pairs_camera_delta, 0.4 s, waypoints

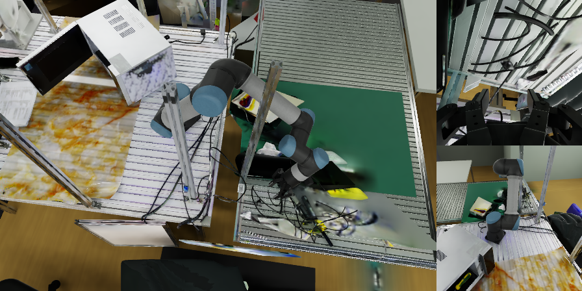R 251 202 1450, -53 55 65, 29 84 -47, 49. Camera 1472, 0 -45 -89

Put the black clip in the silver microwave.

position x=-31 y=+19 z=+32 rotation rx=+1.9 ry=+0.8 rz=+5.4 grip=+1
